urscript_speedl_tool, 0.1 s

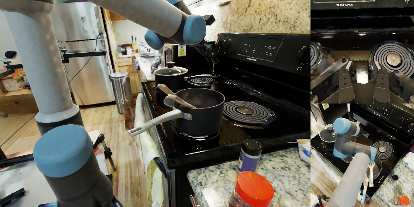R 239 137 680, 63 76 14, 18 3 -98, 40. Camera 404, -3 44 90, 100 8 0

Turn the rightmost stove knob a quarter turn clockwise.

speedl(in_tool([0.208, 0.232, 0.159, 0.08, 0.59, 0.06]), a=5)
rq_move(135)
